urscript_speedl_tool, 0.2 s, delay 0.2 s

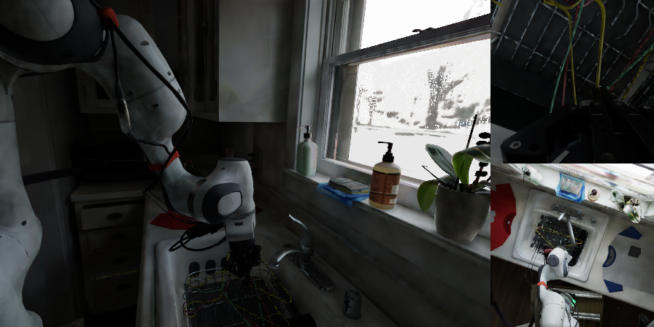R 16 458 570, 13 99 0, 66 -9 75, 4. Camera 517, 1 22 98, 100 -3 0

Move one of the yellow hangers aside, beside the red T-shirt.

speedl(in_tool([0.000, 0.000, 0.004, 0.00, 0.00, 0.00]), a=5)
rq_move(255)
